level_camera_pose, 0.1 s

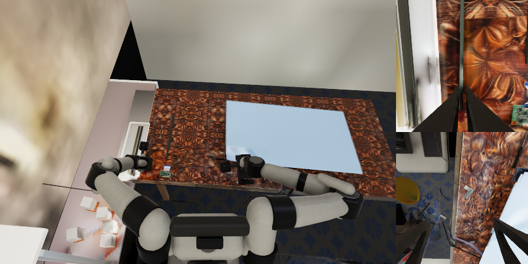R 198 1042 400, -1 100 1, -2 -1 100, 89. L -281 1182 512, 4 93 37, 100 -1 -9, 8. Camera 1205, 0 86 52, 100 1 0
R550760350499600501498499600089 L430796378504593537600499491008

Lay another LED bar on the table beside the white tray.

L429795378503593537600500490019
